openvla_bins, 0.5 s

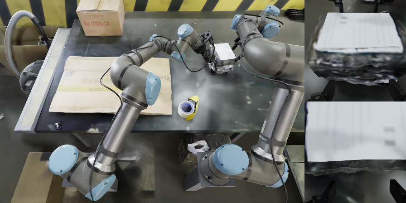R 554 -315 1180, -29 53 80, -15 -84 51, 87. L 372 -292 1155, 67 28 69, 17 84 -51, 88. Camera 940, -1 -52 -86

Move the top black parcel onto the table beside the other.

118 127 126 128 128 124 255 140 129 134 128 128 128 255
